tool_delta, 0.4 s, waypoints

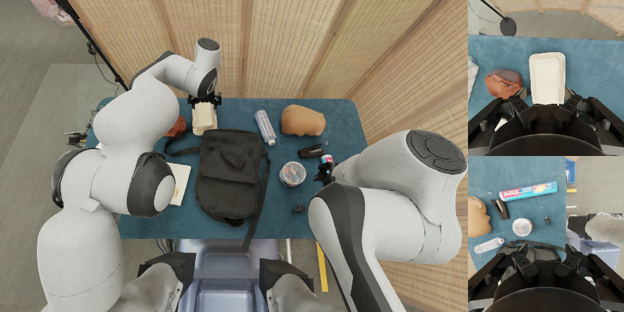R 249 541 86, -2 100 -1, -8 -2 -100, 85. L -132 732 520, -18 98 -1, 98 18 10, 85. Camera 835, 1 93 36, 100 -1 0

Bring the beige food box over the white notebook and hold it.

L500502503501499498500
